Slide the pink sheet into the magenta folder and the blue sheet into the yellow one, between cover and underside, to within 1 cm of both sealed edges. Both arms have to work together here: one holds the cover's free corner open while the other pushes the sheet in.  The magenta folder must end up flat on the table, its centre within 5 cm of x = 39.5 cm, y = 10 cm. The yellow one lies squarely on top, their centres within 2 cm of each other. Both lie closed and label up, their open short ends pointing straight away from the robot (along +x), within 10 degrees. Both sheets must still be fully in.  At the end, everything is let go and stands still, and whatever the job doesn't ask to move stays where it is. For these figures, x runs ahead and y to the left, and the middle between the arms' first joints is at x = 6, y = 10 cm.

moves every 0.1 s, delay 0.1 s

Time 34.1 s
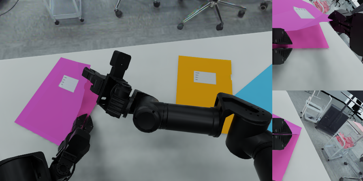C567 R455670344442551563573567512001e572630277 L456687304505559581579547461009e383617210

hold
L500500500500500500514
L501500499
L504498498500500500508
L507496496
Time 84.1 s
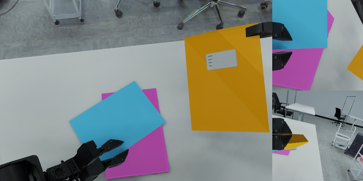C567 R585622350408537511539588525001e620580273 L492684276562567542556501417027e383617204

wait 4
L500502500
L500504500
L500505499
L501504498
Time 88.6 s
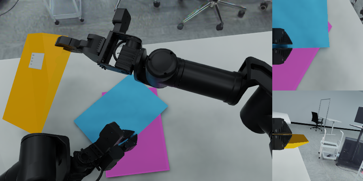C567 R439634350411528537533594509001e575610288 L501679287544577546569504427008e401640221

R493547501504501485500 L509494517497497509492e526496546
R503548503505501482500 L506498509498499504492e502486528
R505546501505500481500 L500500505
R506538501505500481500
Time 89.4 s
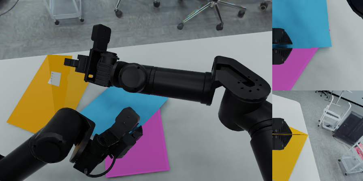C567 R439665351432559543571568519001e561608288 L503677293534583544570508430008e410640239

R499502500
hold
hold
hold
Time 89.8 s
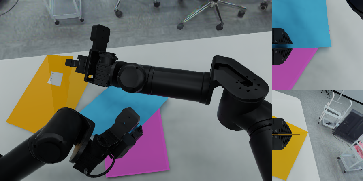C567 R439666351432559543571567519001e560608288 L504677293535583544570508429008e409639239

hold
hold
hold
hold
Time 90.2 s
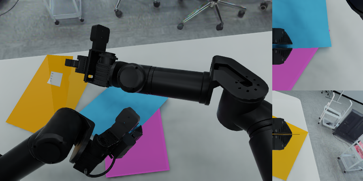C567 R439666351432559543571567520001e560608288 L504677293535583544570508429008e408638239

L497500501
L493500503501500501492
L486499508502500502492
R500500499 L481498510503501502492e481483499
L478499512504500501492e477482493
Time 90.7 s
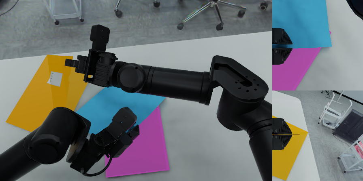C567 R439666351432559543571567520001e560608288 L499677295533583545570511429008e404635237

L478502510505500501492
L482508506506500498492
L485512504508499495492
R502503500 L487517499509499494492
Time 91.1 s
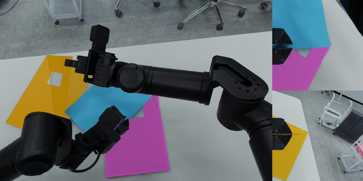C567 R439666350432559543571567520001e560608288 L491679300535576555571517431008e396630229

R503505500 L488519497509499494492
R505508501 L487519495506498496492
R506511501 L485517497505496498492
R506510501 L482511502503493500492
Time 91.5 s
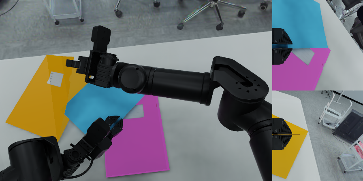C567 R440668351432559543571568520001e560609288 L485683301537565566574522437008e389626217

R506509501 L480509503501491501492
R503505500 L480503506501491501492
R502504500 L480502506501492502492
R501502500 L482501505501492502492
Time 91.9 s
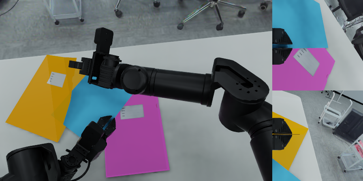C567 R441669351432559543571567520001e561609288 L477685303527565571581525446008e387625213

R501502500 L483501504501493502492
R501502500 L484501504501494502492
R501502500 L484501504501494502492
L483502504501494502492
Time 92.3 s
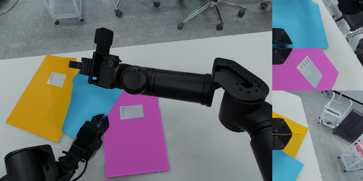C567 R441670351432559543571567520001e561609288 L471685304519564574584528454008e387624212

L482503505501494503492
L482503505501494504492e501504495
L482503505501494504492e502504495
L483503505502495503492
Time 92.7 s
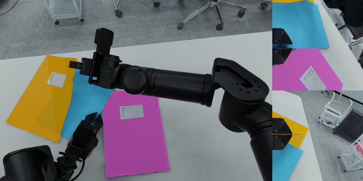C567 R442670351432559543571567520001e561610288 L464686306510563577586533462008e387624211

L483503505502495504492
L481503505502495505492
L482502506501497504492
L480502506501498504492
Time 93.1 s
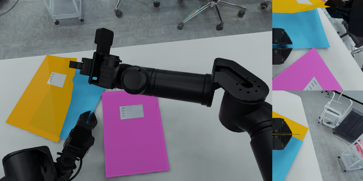C567 R442670351432559543571567520001e561610288 L458686307503562579586538467008e386624210

L479501507502499505492
L481501507502500505492
L481501506501500504492
L485501504501499503492
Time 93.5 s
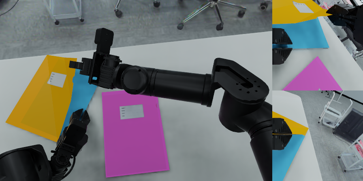C567 R442670351432559543571567520001e561610288 L450687310498560580584545468008e385621209

L490500504
L495501502
Re500505498 L497501501
Re500505498 L498500500
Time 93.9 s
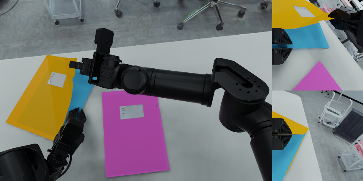C567 R442670351432559543571567520001e561610288 L448687311497559580583546469008e384619209

L498500500
hold
hold
hold
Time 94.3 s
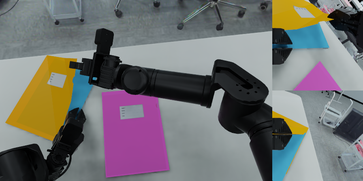C567 R442670351432559543571567520001e561611287 L447687311497559580583546469008e384619209

L499500500500500501506
L499500500
L500500501
hold
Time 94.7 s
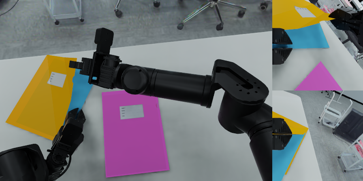C567 R442670351432559543571567520001e561611287 L447687310496559580583547469009e384619209

hold
L500500500500500500514
L501500500500500500505
L506497498500500500508
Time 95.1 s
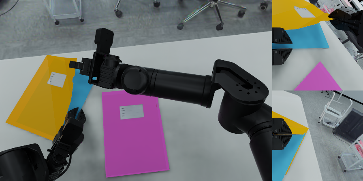C567 R442670351432559543571567520001e561611287 L447687311496559580583547469015e384620209

L511494496
L517486490
L519478485
R498495499 L512466479500501498500
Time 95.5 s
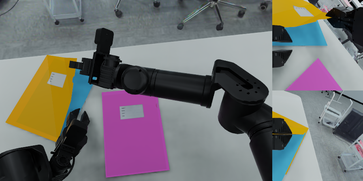C567 R442670351432559543571567520001e561611287 L451683308495560580583547470018e384619209

R496490499 L504459474500502497500
R491477497 L486462468499504494500
R487466495 L474468462497506491500
R483456492500499499500 L460477456494508489506
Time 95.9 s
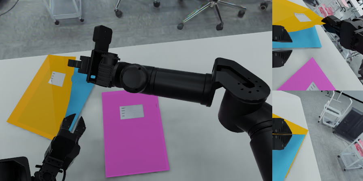C567 R441666351433560543572567519001e561609288 L450668297503560580585540467018e379596206

R483451491501499498500 L452483450492509486506e533361492
R487446487502498497500 L439483446491509485507e541393485
R494447483502498495500 L431479445491508484505e538424482
R505447478503496494500 L431479448492507485506e527456484
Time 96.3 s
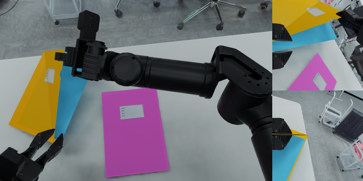C567 R437648346436564543576563519001e560600290 L437660281527562573586519452024e385552204

R514448476503495495500 L437484455494505489500
R522450475503494495500 L457491471496503493500
R524452473503493495500 L473495482497501496500
R526454471504493495500 L488498491498501498500
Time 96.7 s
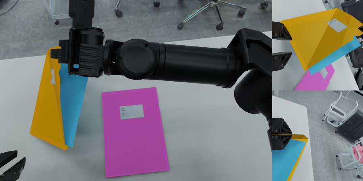C567 R446628335439569540579554528001e568589292 L417653264544561566583501444029e391543200

R528456470504493494500 L495501496
R529459468503493493500
R530460468504493494500
R529464469504493494500
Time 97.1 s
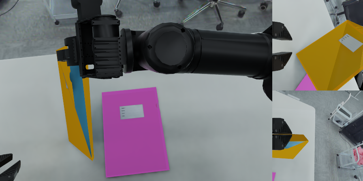C567 R459612323443573538581545538001e578580292 L416653263544562565583500444029e392543200

R527468471503493494500
R518476480503495496500
R512483488502497498500
R505493493
